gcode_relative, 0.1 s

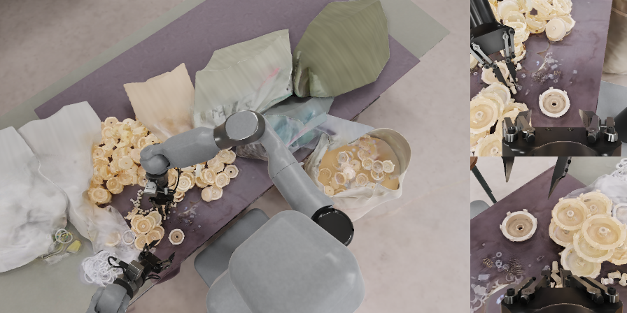R 395 146 13, -40 37 -84, 69 73 0, 14. L 285 198 74, 19 -58 -79, -95 -30 0, 72. Camera 121 6 1201, 23 -19 -95, -64 -77 0

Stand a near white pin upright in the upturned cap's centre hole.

T1 G91 G1 X0.0 Y0.0 Z0.0 A0.0 B0.0 C0.0 S13.2
T2 G91 G1 X-0.7 Y1.9 Z1.0 A-0.7 B0.1 C-0.1 S72.4
